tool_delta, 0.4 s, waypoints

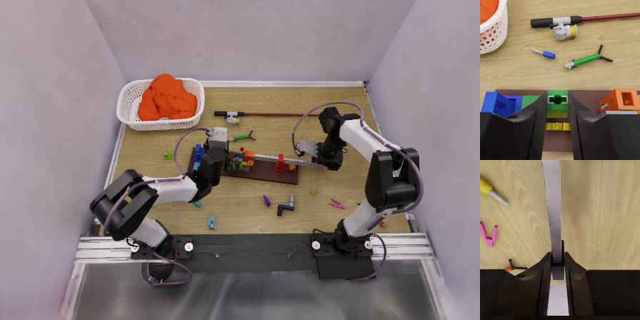R 344 865 463, 0 100 -1, 14 1 99, 14. L -66 822 518, 12 26 96, 99 0 -13, 24. Camera 938, 0 87 49, 100 -1 0

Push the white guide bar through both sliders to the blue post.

R521502499500502499494 L500500500500500500476
